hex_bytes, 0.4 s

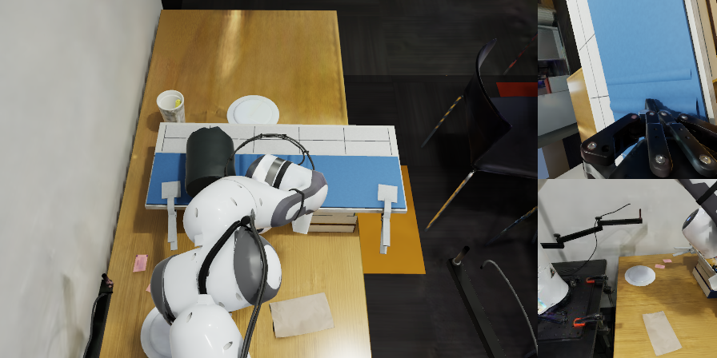R 67 1187 774, 32 65 69, -24 76 -60, 0. Camera 1369, 0 83 56, 100 0 0

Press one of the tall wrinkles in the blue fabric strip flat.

80283F83B7F57FC800FF5
